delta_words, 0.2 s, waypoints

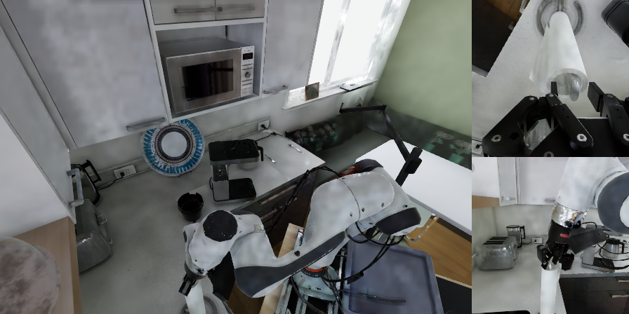R -141 709 322, -32 94 12, -35 0 -94, 45. Camera 1208, 0 60 80, 100 0 0

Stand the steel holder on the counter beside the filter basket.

R left 5 down 1 near 3 ccw 1 close 41
